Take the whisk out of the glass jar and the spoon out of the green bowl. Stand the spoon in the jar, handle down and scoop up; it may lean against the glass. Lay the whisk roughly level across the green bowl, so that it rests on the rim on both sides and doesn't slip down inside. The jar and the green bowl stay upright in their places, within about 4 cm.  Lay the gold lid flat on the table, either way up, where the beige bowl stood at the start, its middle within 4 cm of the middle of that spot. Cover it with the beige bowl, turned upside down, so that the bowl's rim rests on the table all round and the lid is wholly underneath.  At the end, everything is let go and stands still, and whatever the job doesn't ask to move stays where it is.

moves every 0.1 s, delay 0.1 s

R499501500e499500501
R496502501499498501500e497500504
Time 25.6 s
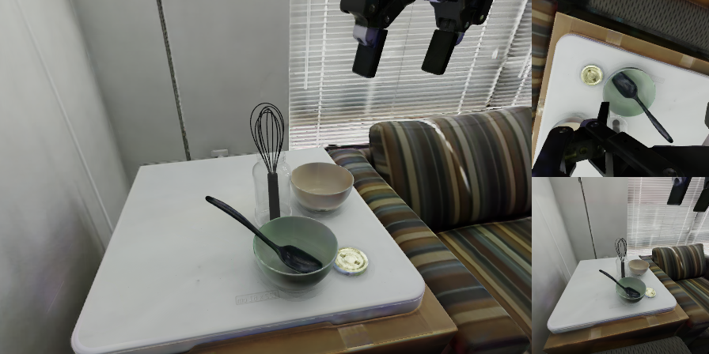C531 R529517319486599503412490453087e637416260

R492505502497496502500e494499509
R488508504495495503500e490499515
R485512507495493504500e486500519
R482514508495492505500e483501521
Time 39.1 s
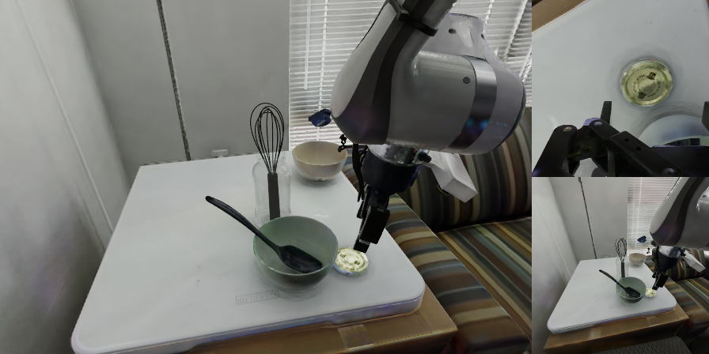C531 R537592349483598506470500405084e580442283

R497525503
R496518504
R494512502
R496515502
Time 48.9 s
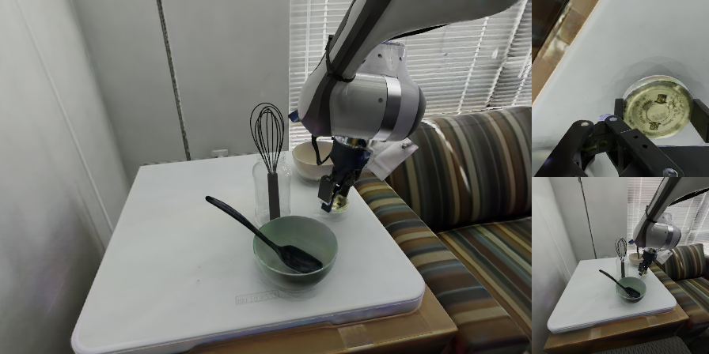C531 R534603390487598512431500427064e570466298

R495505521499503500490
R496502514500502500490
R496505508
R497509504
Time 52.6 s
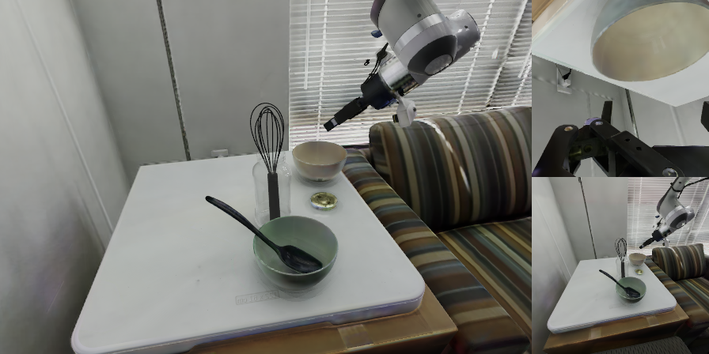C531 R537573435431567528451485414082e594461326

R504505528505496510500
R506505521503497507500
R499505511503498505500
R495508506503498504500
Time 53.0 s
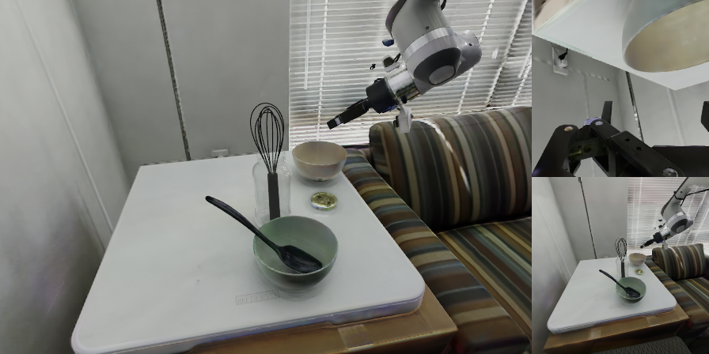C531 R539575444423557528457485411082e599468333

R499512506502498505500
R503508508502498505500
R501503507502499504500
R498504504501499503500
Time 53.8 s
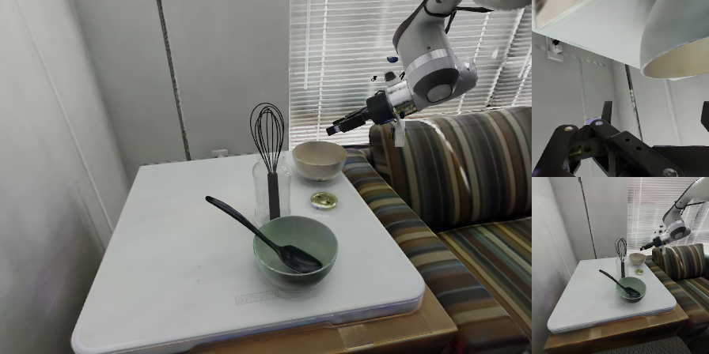C531 R539581448417547528461486409082e602477338

R498500500
hold
hold
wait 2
R497507501499500500460
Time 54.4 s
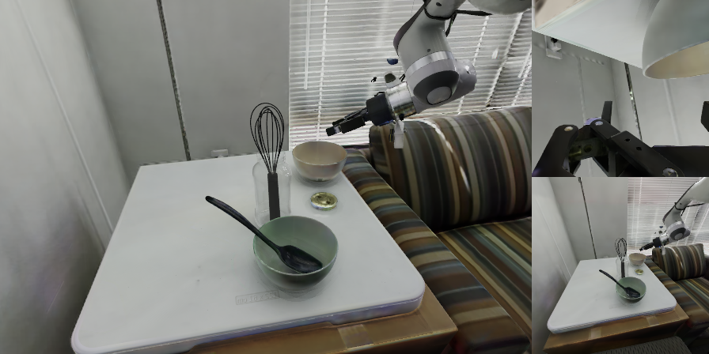C531 R539581449416546528462486409082e602478338

R495514503499500500460
R494518504500499500460
R495513504500500500460
R497507504500500500467
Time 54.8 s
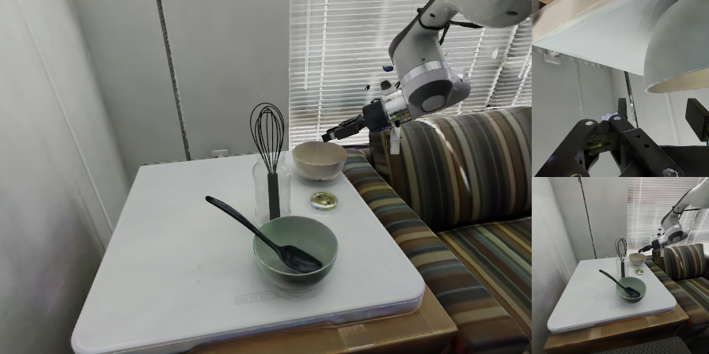C531 R537586449416547527462486408054e602483339

R498505503500500500477
R497508502500500500487
R498509501
R497507502
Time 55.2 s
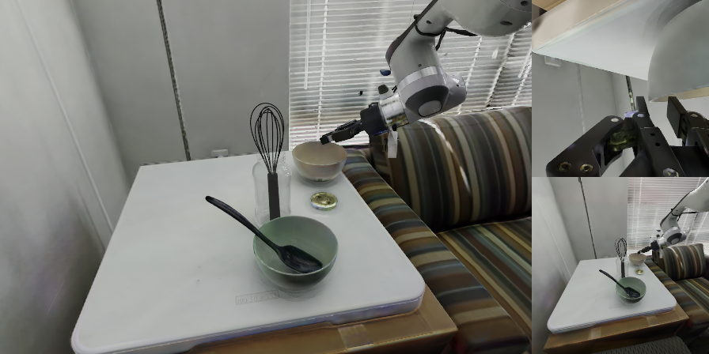C531 R536589450416547527462486408026e601486340

R498506502
R499504502
R499502501
hold
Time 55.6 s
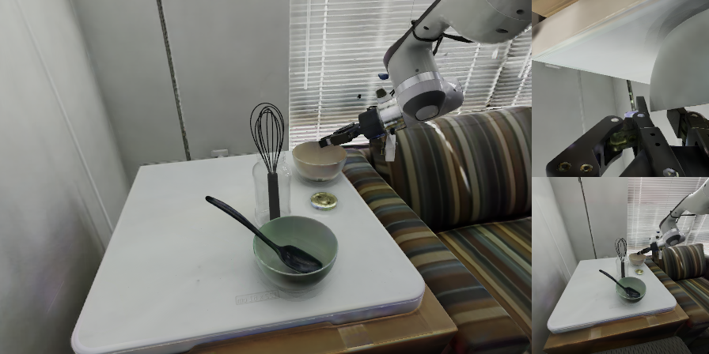C531 R535591450416547527462486409026e601488340

hold
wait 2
R500500501500500500474
R500500501500500500474
R500500500500500500477
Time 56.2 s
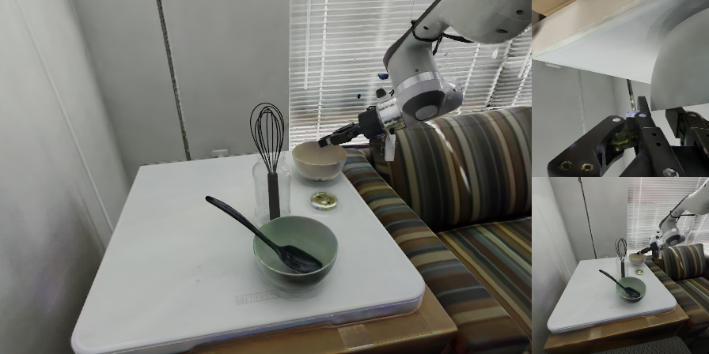C531 R535591450416547528462486409018e601488340

R500500500500500500487
R500500500500500500493
R500499500500500500493
R500495500500500500493
R500491500
R501484499
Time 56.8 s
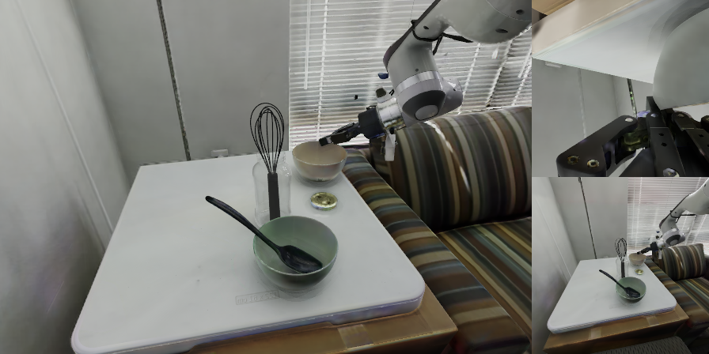C531 R535590450416547528462486409006e601488340

R501480498
R500487498
R500495499
R500502499
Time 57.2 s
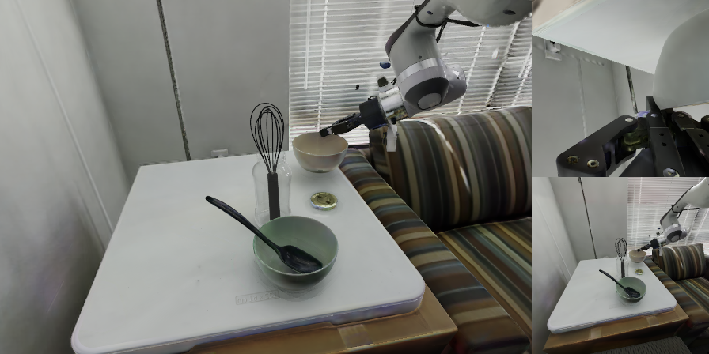C531 R535584450416547528462486409006e601483339

hold
R500498501
hold
hold
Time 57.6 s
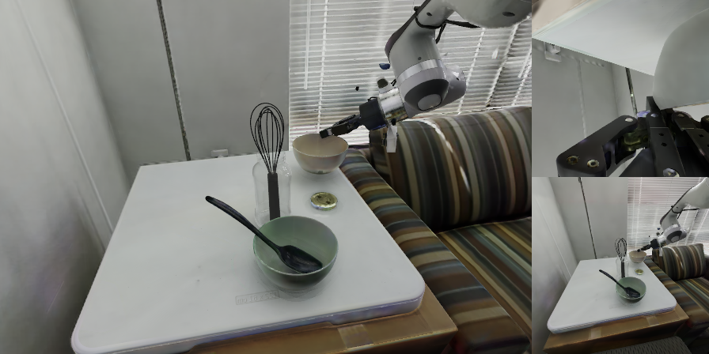C531 R535585450416547528462486409006e601483339

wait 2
R500499493492501502493
R501497488484502504493
R502495485482502504493
R502494487483503504493
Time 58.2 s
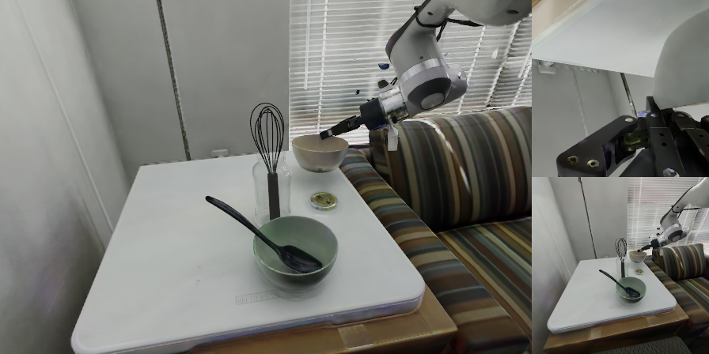C531 R535584447415547522461471413006e602482339

R501497485483503504493
R500497485482503504493
R501496486482503504493
R502495487483503505493
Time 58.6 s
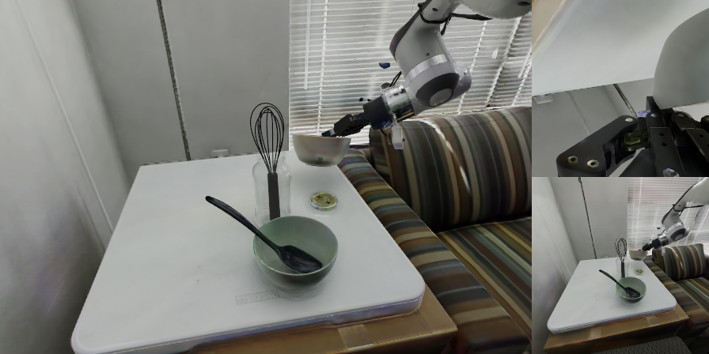C531 R536583441413547514459447426006e603479339

R501496486483503505493
R501497486482503505493
R500496487482503504493
R500495486483503504493
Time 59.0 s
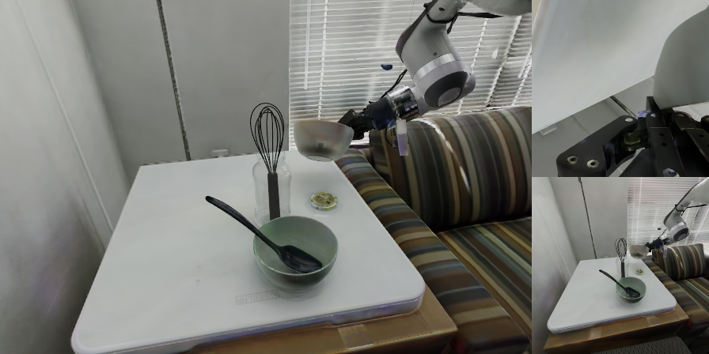C531 R536581435410544506460426445006e605477340

R501496485483503503493
R501496484482502503493
R501496484482502502493
R501497484482502502493
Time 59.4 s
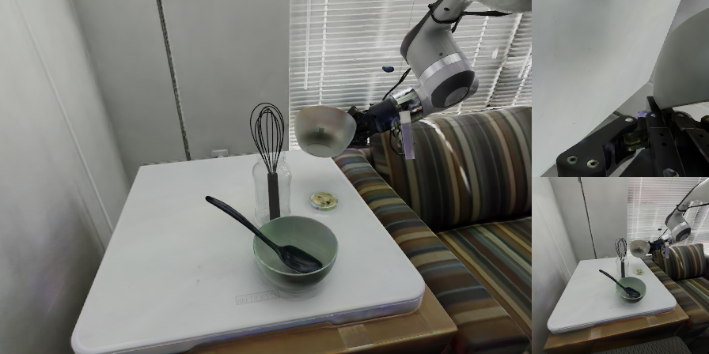C531 R536580429409541499462413469006e606476340

R501498483482502501493
R501497483482502501493
R501498483482502500493
R501498482482501499493
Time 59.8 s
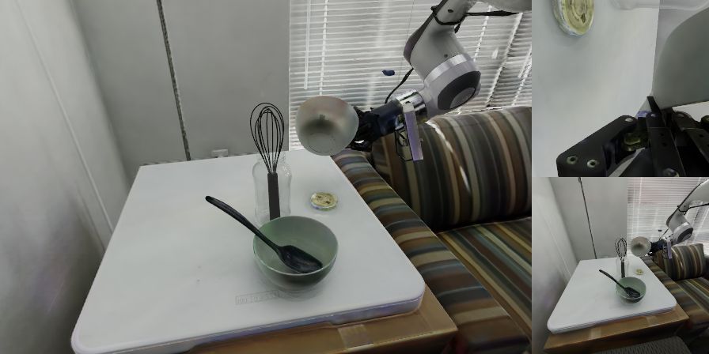C531 R537580422408538491462408495006e607475340

R501499482482501499493
R501498482482501499493
R501498482482501499493
R501498482482501499493
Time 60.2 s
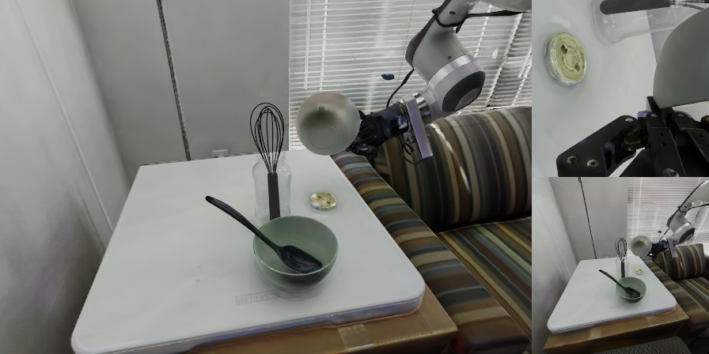C531 R537580414408536482461411522006e608473340

R500498483482501499494
R501499482482501500493
R501499483482501499494
R501500483482501498493
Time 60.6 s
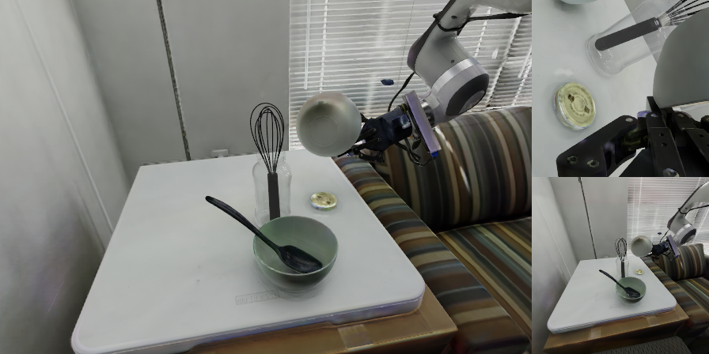C531 R537579407409532474460421546006e608473340

R500501483483501497493
R500502484483501497493
R501503484483500496494
R501504485483499496493
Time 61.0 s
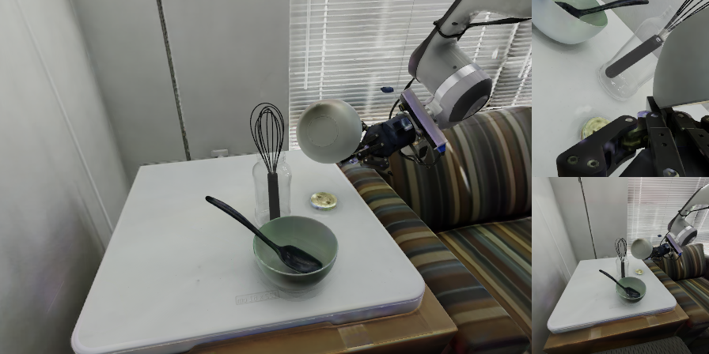C531 R538580399410528468457438566006e608474340

R500505486483499495494
R500506487483499495494
R500506487483499495494
R500506488483499494494
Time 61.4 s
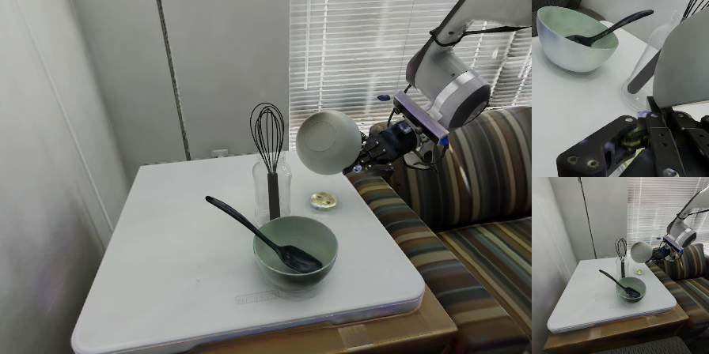C531 R538583393412526459452461579006e608476341

R500507488483499494494
R499506488483499494494
R499506488483499494494
R500506488484499494494
